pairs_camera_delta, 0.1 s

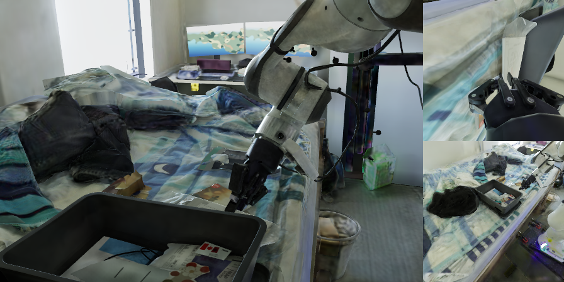R 47 148 868, -50 84 -22, -49 -48 -73, 19. Camera 521, 0 -93 -36

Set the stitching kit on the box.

position x=+0 y=-47 z=-18 rotation rx=+0.1 ry=+0.5 rz=-0.4 grip=-19
